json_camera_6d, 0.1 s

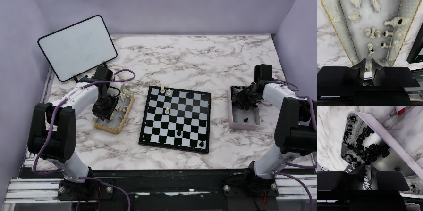R 333 -13 1061, -7 10 99, 50 87 -5, 18. L -216 52 1012, 6 34 94, 93 32 -17, 20. Camera 953, 1 -48 -88
{"right": {"position": [0.333, -0.013, 1.061], "rotation": [0.865, -0.488, 0.115, 0.496, 0.867, -0.053], "gripper": 0.018}, "left": {"position": [-0.216, 0.052, 1.012], "rotation": [0.355, -0.887, 0.295, 0.933, 0.316, -0.173], "gripper": 0.020}}

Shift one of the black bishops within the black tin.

{"right": {"position": [0.335, -0.024, 1.028], "rotation": [0.850, -0.522, 0.063, 0.522, 0.852, 0.016], "gripper": 0.000}, "left": {"position": [-0.218, 0.032, 0.974], "rotation": [0.343, -0.919, 0.192, 0.936, 0.318, -0.152], "gripper": 0.032}}
